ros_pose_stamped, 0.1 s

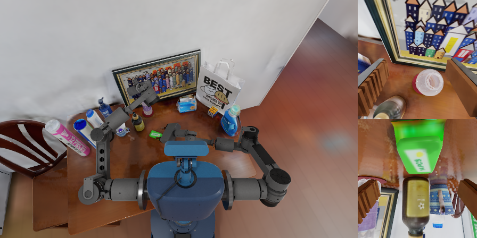R 407 155 61, 31 70 -65, -91 41 0, 68. L 602 285 301, 58 31 -75, 48 -88 1, 50. Camera -141 26 1219, 50 0 -87, 0 -100 0
right_pose: {position: {x: 0.4072, y: 0.1555, z: 0.0613}, orientation: {x: -0.495, y: 0.761, z: 0.229, w: 0.352}}
right_gripper: {position: 0.0680}
left_pose: {position: {x: 0.6019, y: 0.2852, z: 0.3008}, orientation: {x: -0.907, y: -0.231, z: -0.342, w: 0.083}}
left_gripper: {position: 0.0502}

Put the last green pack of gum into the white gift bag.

right_pose: {position: {x: 0.4114, y: 0.1642, z: 0.0495}, orientation: {x: -0.501, y: 0.757, z: 0.232, w: 0.350}}
left_pose: {position: {x: 0.6020, y: 0.2853, z: 0.3007}, orientation: {x: -0.907, y: -0.230, z: -0.342, w: 0.083}}
left_gripper: {position: 0.0503}
